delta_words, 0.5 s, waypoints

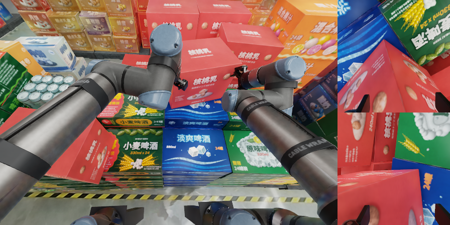R 354 496 519, -9 80 59, 11 60 -79, 88. L 24 430 454, 9 88 48, -83 -20 52, 87. Camera 1671, 2 83 56, 100 -2 0

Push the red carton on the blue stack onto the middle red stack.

R right 0 L right 8 up 3 away 21 tipnear 1 ccw 3 tipright 1 open 1
